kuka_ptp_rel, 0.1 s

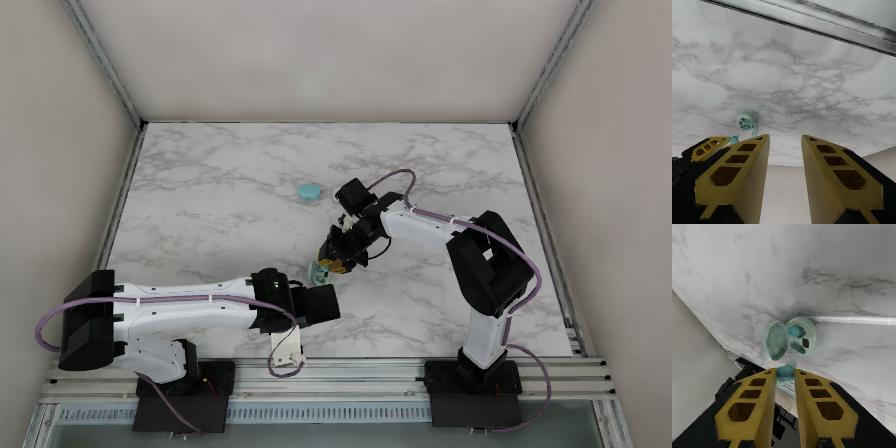R joints 40 106 69 -38 -34 54, 239 8 71, -17 57 -80, -24 -81 -53, 19. L joints -75 81 58 -66 -21 92, 113 96 112, 33 6 -94, -21 98 -1, 31. Camera -164 1 956, 50 -1 -86, -1 -100 1

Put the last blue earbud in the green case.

R: PTP_REL {A1 0.05, A2 -0.09, A3 -0.01, A4 0.09, A5 0.19, A6 -0.06}
R: GRIP(15.5)
